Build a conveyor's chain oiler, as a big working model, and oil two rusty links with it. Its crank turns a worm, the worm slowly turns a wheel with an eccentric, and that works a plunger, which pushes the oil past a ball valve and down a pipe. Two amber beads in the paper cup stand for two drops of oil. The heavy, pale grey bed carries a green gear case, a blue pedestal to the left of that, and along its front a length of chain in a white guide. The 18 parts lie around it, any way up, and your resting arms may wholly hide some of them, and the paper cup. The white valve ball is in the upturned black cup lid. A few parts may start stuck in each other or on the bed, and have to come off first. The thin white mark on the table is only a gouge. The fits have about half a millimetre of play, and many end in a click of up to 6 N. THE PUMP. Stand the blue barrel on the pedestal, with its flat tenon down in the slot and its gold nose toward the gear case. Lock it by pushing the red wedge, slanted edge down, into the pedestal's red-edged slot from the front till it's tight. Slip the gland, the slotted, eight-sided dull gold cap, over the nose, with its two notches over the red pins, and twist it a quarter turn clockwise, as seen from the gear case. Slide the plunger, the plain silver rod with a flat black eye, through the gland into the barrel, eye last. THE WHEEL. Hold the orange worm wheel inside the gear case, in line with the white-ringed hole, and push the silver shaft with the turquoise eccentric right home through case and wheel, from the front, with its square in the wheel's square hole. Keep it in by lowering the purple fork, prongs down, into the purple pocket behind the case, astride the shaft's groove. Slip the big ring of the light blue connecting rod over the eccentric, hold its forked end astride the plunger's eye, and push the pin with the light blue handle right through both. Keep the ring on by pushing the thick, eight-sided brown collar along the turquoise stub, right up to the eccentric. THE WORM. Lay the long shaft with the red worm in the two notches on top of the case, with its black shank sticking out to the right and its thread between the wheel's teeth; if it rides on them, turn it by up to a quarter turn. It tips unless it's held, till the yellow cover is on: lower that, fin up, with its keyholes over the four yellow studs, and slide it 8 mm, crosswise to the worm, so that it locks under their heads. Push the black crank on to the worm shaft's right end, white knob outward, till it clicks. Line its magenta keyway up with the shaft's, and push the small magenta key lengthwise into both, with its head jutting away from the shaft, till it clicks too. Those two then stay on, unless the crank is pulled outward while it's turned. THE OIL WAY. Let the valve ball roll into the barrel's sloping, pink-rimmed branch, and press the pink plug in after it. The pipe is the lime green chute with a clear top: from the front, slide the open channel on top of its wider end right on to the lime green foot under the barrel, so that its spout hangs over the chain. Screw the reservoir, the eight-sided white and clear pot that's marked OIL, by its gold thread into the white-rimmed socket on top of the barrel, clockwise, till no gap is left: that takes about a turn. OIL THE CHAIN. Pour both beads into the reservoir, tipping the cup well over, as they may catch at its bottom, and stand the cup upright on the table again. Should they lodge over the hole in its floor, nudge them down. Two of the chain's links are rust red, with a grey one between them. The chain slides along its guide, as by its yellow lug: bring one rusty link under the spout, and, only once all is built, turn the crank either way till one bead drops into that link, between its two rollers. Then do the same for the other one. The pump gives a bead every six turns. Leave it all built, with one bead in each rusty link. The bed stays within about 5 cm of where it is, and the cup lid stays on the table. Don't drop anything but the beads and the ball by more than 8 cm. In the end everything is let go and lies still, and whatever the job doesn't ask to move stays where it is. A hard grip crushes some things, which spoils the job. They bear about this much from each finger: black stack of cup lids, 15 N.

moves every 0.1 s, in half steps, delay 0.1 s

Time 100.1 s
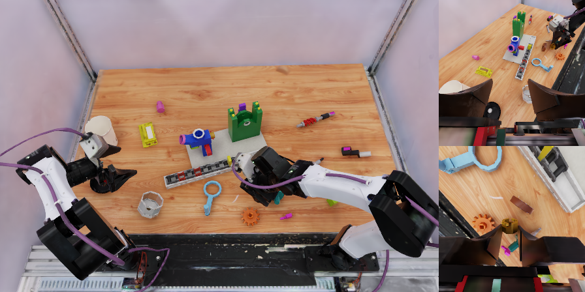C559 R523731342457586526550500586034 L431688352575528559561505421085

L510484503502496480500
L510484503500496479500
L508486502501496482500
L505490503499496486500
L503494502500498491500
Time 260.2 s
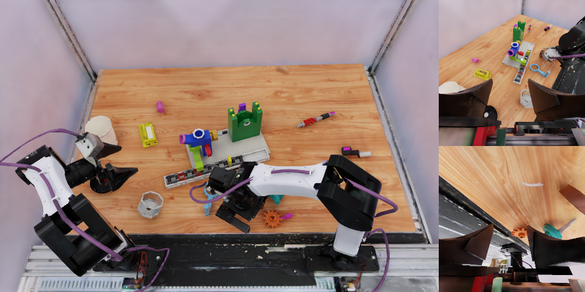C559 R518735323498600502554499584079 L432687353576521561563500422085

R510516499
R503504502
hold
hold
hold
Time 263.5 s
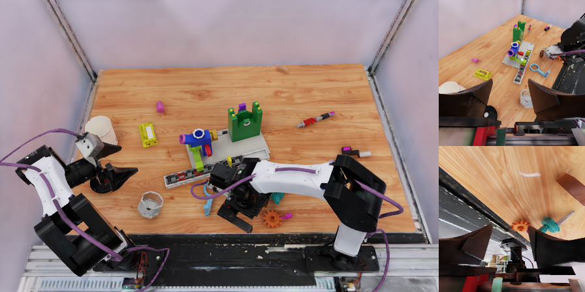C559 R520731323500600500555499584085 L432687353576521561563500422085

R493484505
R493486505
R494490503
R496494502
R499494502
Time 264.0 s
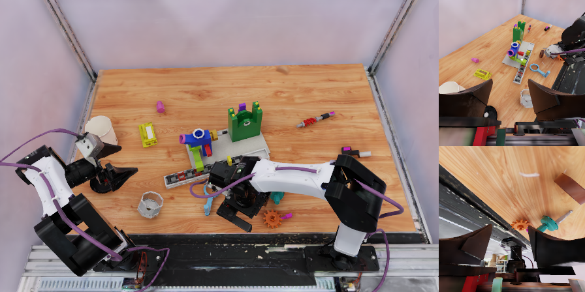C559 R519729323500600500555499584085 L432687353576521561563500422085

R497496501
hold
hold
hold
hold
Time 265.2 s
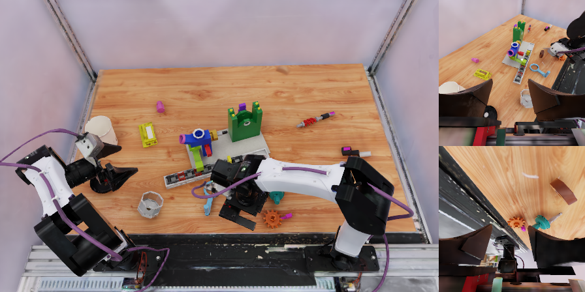C559 R520725324497600502540499592085 L432687353576521561563500422085

R535494487498436492500
R536496488498436492500
R537500487499436490500
R540504486497436489500
R538506485498436487500
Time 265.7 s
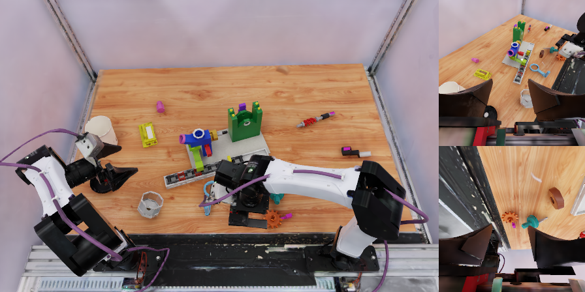C559 R523721324495600503507498600085 L432687353576521561563500422085

R537508487498436487500
R535508487498436487500
R535510487498436487500
R534510489497436489500
R532512488497436489500
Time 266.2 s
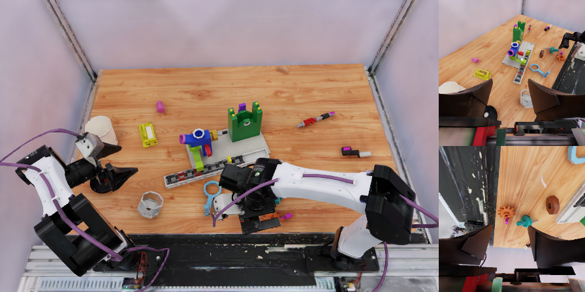C559 R526718324495600502474496596085 L432687353576521561563500422085

R530514487499436490500
R528516486499436490500
R529518484498436487500
R527518485498436487500
R526522487498436487500
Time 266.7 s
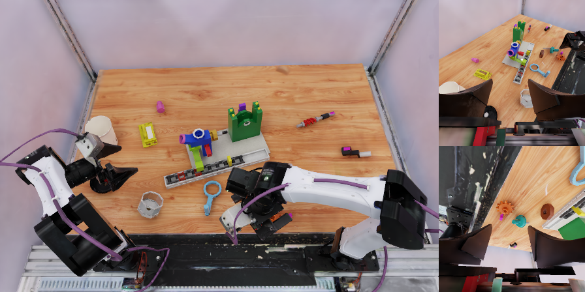C559 R528717324495600502443495582085 L432687353576521561563500422085

R525526484498436487500
R525532484498436487500
R523536483500436488500
R520544486499446490500
R516546488498458492500
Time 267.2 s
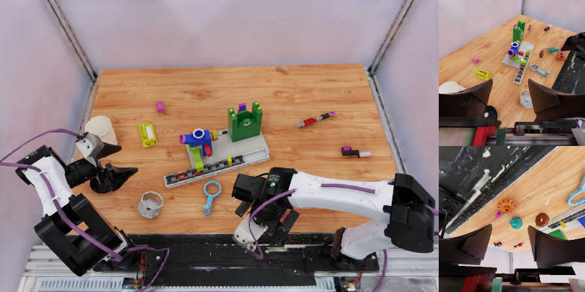C559 R531719322497600501419497559085 L432687353576521561563500422085

R511544493499468493500
R507542492498476495500
R508540491498478495500
R508540491498480495500
R510540490498480495500
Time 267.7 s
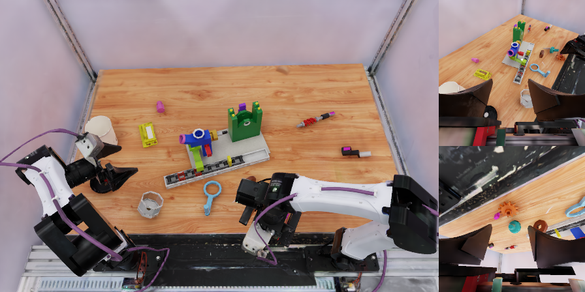C559 R532723322498600501411498546085 L432687353576521561563500422085

R510536490498484495500
R510530490498488495500
R510524490498492495500
R510522490498492495500
R513522489497494494500
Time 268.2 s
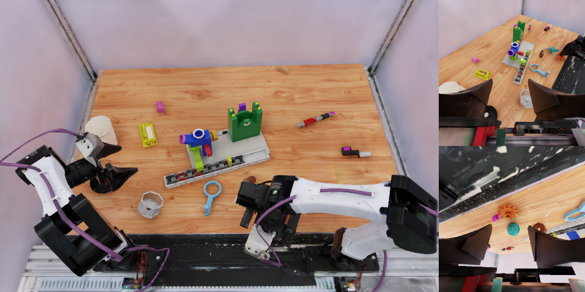C559 R532725322497600501409497541085 L432687353576521561563500422085

R513522489498494492500
R512518491497496494500
R507512495
R504508498
R503506499
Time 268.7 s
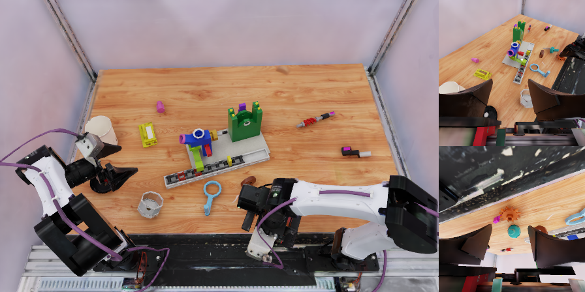C559 R533727321499600501408499539085 L432687353576521561563500422085

R501504498
hold
hold
hold
hold
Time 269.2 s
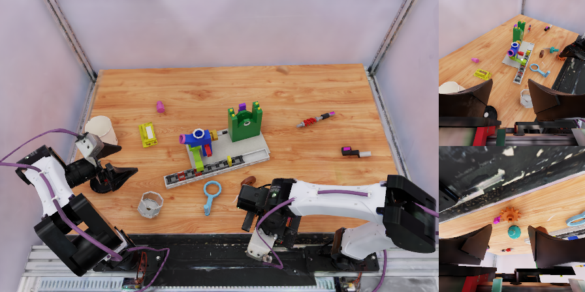C559 R533728321500600500408500538085 L432687353576521561563500422085

R500514500499496502492
R502528501499492502493
R502536501499488502494
R497526501498490503500
R491518504499494506500
R488514505499498506500
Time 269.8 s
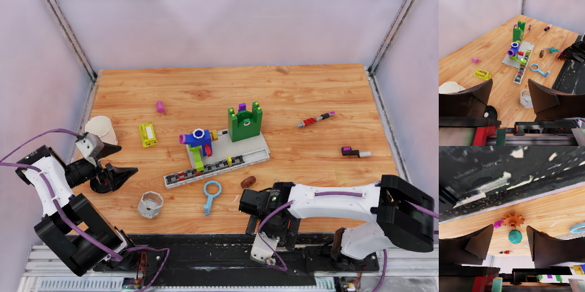C559 R534732320501600500406501534078 L432687353576521561563500422085

R492518502
R495520502
R496520502
R496518502
R496514502
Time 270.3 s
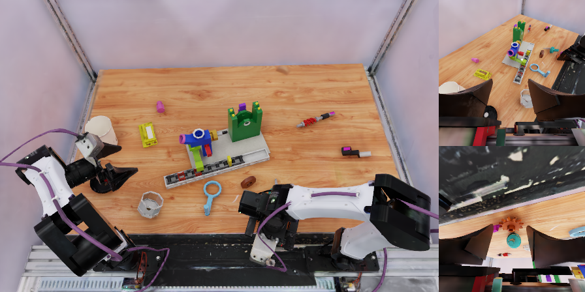C559 R533736320500600499406500533078 L432687353576521561563500422085

R496508502
R495502502
R496500502
hold
R499504502
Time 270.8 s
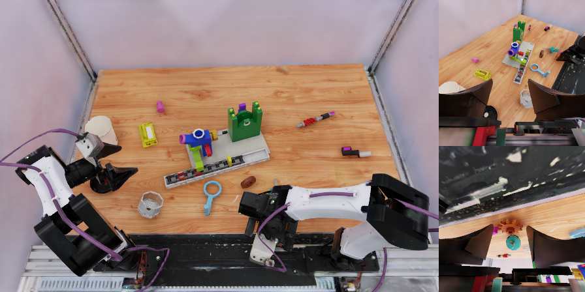C559 R533737320499600500406499533078 L432687353576521561563500422085

R499506502
R499508502
R501510503
R501506503
hold
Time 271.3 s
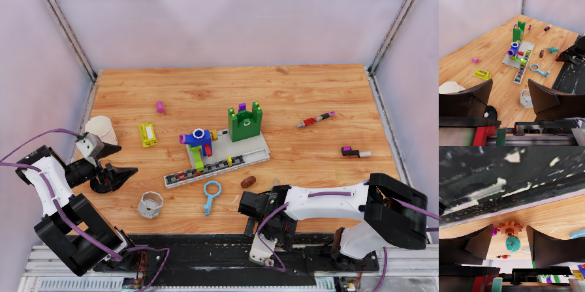C559 R533738321499600499406499533078 L432687353576521561563500422085

R500500500502500501460
R500500500500500500460
R502500501500500500460
R502500501500500500460
R500500500500500500460
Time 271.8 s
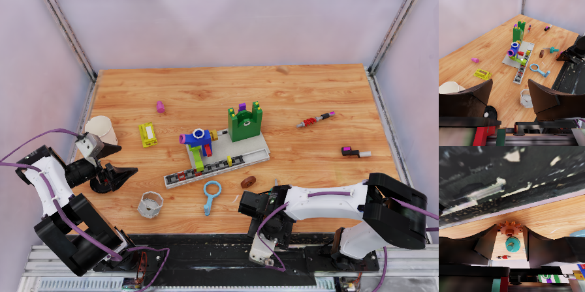C559 R533739321498600499406499533059 L432687353576521561563500422085

R500500500500500500460
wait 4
R502476501 L506496501499512513500
R503450499 L513492501500522525500
R496442502495516502490 L520488502500532537500
R482436508492530507490 L517486503499534543500
R472442514488544509490 L516490500497532546460
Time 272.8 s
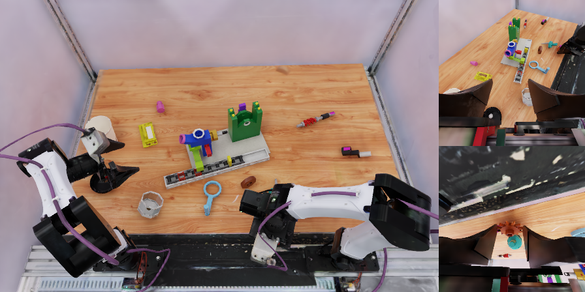C559 R534735321499600498406500535059 L435685353580527553553507416085

R474452510483552509490 L514492499495532545460
R475458507480556507490 L513492498496530548460
R475458507478556506490 L512488500498528549476
R474456506478558506490 L513488498498528549480
R473454508478558506490 L514488496500526548490
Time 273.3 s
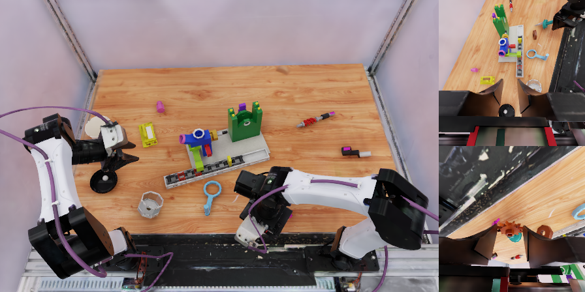C559 R529728324492599491420499560059 L440681354580548536529521407029

R474454506475558507490 L515486494502526549500
R474454506475558507490 L516484495503524548500
R474454506475556507490 L520480493506524550500
R471452507474556506490 L524480490509524549500
R471452507474556506490 L527482485512524548500
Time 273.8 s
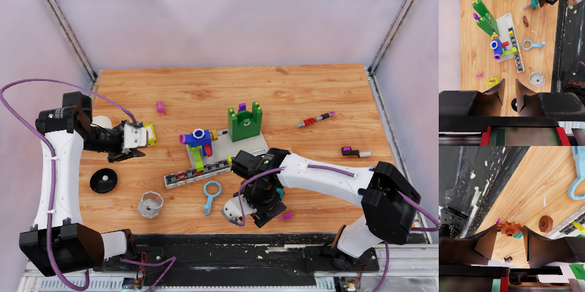C559 R526722327484597483443505582059 L447677353571567522501530405024

R470450508474556506490 L529480482515524547500
R470450508473556508490 L534480473517524544500
R468448507473556508490 L538480469519524543500
R470448508471556507490 L540490458517524539500
R470448508471554507490 L538498453519524536500
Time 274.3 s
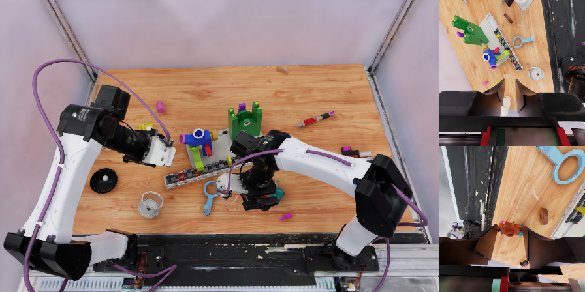C559 R522716331475594477470515594059 L458675345557582509469532410024

R475456504476542505490 L521498471517514528500
R475456504478538506490 L516508468514512524500
R473456503478538506490 L516520463512512523500
R473456508480536507490 L519526462511512522500
R472454514477540508490 L523534455513516526500
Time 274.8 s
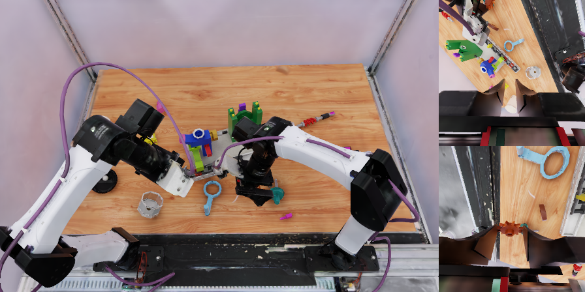C559 R519711333467591473493526596059 L466677333545589503447530421024

R471450516475544507490 L521536459518516529500
R474456510478536506490 L516528475518510524500
R471452511477538508490 L518528485526506524500
R471450511474540509490 L522526494534500526500
R467444518470546508490 L533528498543500529500
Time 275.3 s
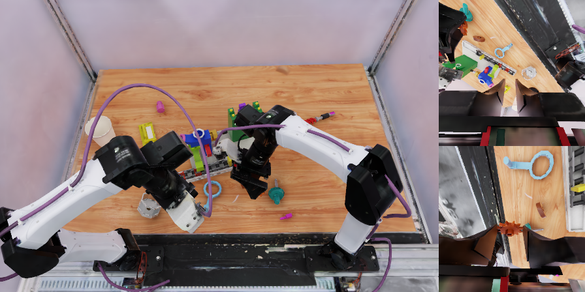C559 R516707336460587471513536592059 L470683322530595501429523433024

R464440523467550509490 L541526505551496529500
R462440522465550510490 L547516527559484522500
R463440521465550510490 L551508536564478513500
R461442520464550512490 L559498542568474506500
R459444520464550512490 L562490544569472500500
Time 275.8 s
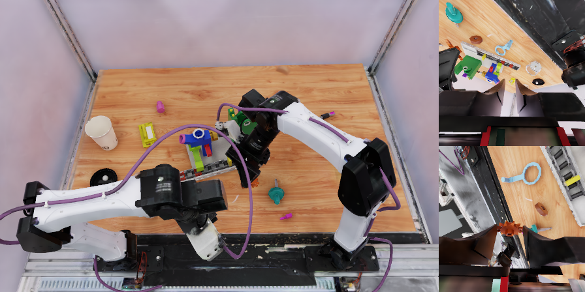C559 R512700341449581471536551578059 L478688318512597523420523444024

R443458511463548513490 L569482544569472491500
R428472505463544513490 L578474542571474485500
R436478503473532512490 L587468538571480476500
R451482505482520511490 L594464533572484470500
R467486497491510508490 L595470531570488466500
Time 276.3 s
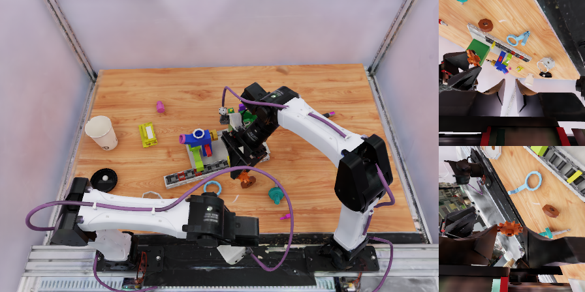C559 R506697344439574471552565556059 L489691321503584554423537448024

R473486494493504508490 L593472527566492464500
R478486494496502507490 L578470525555494464500
R480488491496500507490 L563472531545494468500
R483490493 L549476535536496472500
R489492496 L541482537533496478500
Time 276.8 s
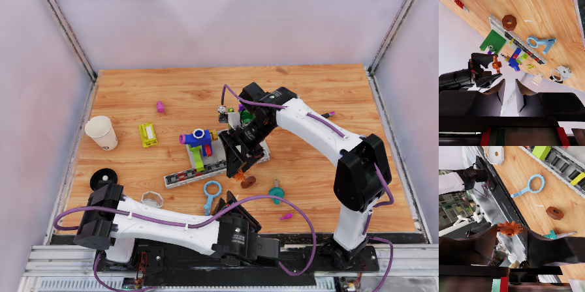C559 R504696344437572471552567552059 L501692324510566574429557459024

R493494501 L534488538529496482500
R498496503 L525492537527496488500
L520494534526498491500
L518494533526498491500
L517494530525498493500
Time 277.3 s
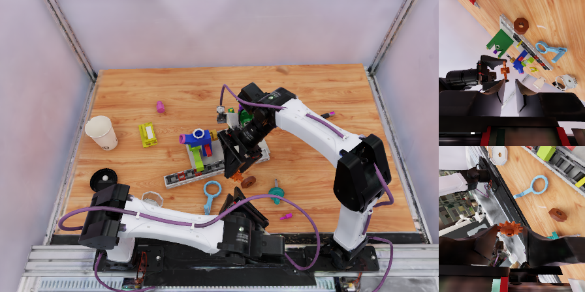C559 R502695343436570470551569551059 L506693327514560579434565462024

L517492530525498493500
L513490526522496494500
L508488523521496496500
L505484519518496496500
L504484518518496496500
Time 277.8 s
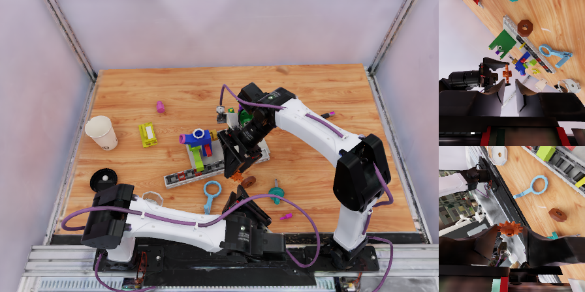C559 R502695343436570470551569551059 L508694329516557581435567465024

L502484517518496496500
L502484517518496496500
L500486516515496497500
L499488511513498498500
L499490506509498500500
